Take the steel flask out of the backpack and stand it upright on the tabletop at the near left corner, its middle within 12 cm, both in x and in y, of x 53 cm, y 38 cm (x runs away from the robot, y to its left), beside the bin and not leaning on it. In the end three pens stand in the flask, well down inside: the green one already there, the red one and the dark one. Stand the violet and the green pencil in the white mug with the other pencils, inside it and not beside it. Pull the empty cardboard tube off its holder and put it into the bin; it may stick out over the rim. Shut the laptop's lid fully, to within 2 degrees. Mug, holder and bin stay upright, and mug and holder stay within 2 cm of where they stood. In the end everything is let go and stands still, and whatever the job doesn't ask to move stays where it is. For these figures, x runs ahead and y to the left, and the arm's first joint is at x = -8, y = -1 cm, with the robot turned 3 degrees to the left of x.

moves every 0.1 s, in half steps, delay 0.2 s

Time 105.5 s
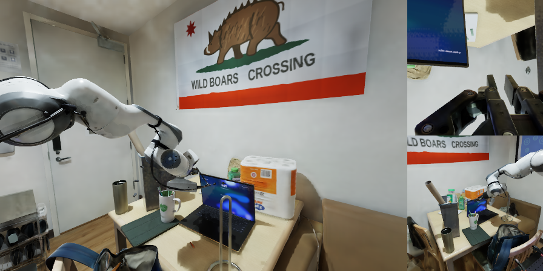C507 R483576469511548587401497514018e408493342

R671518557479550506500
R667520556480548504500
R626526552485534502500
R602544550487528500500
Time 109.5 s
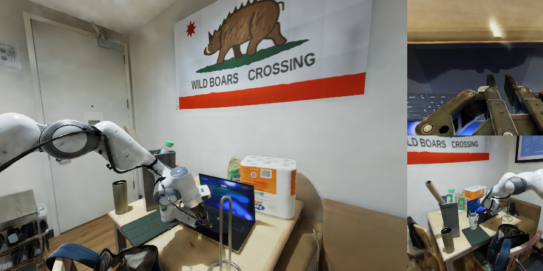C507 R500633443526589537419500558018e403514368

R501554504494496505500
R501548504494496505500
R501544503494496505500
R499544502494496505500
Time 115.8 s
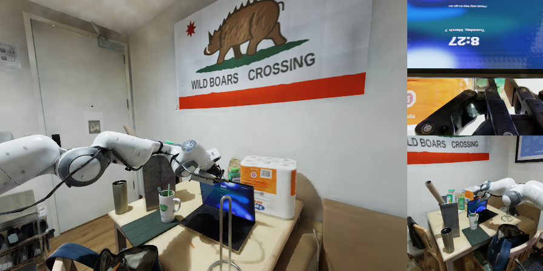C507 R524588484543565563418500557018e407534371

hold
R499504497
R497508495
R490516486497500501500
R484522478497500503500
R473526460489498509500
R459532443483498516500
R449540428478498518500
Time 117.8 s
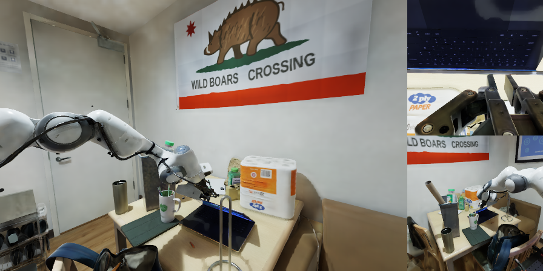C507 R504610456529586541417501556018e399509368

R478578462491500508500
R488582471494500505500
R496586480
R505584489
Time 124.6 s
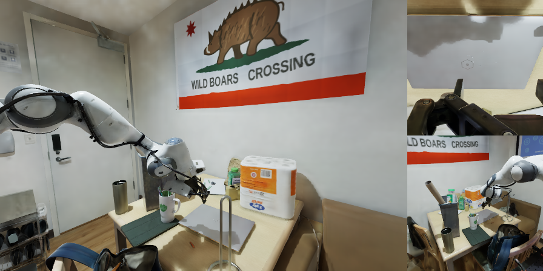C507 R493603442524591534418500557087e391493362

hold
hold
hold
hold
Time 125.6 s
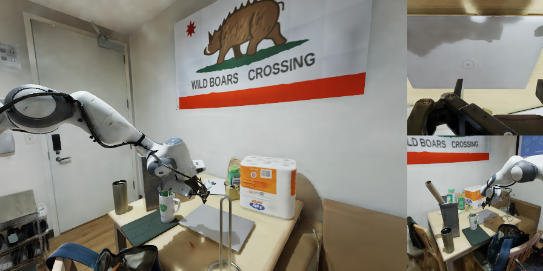C507 R493603441524591534418500557087e391493362

done
